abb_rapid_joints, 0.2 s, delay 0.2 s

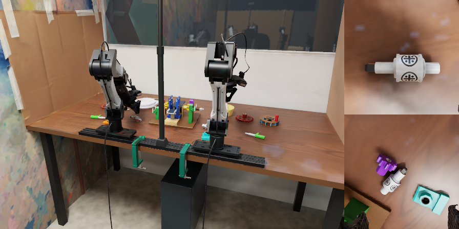R joints 2 69 65 -72 -1 59, 234 -238 206, 24 2 -97, -82 -54 -22, 59. L joints 17 58 27 -37 14 32, 212 276 75, 41 -12 -90, -28 -96 0, 93. Camera -982 -405 575, 88 32 -36, 34 -94 0
T_ROB_R: MoveAbsJ [2.0,68.5,65.2,-72.0,-1.4,58.8], vmax, fine, tool0;
T_ROB_R: g_MoveTo 58.8;
T_ROB_L: MoveAbsJ [17.3,58.3,26.8,-37.0,14.4,31.5], vmax, fine, tool0;
T_ROB_L: g_MoveTo 93.5;

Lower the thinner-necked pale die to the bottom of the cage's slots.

T_ROB_R: MoveAbsJ [1.9,68.6,65.2,-72.0,-1.5,58.7], vmax, fine, tool0;
T_ROB_R: g_MoveTo 59.6;
T_ROB_L: MoveAbsJ [14.9,62.8,24.9,-30.7,13.2,29.4], vmax, fine, tool0;
T_ROB_L: g_MoveTo 93.8;
